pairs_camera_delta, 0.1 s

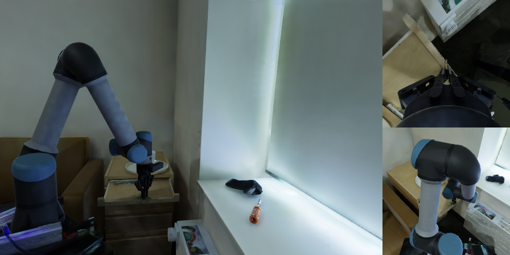R -226 321 1155, -2 99 14, -43 12 -90, 10. Camera 508, 2 -99 -14

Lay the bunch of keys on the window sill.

grip=-10
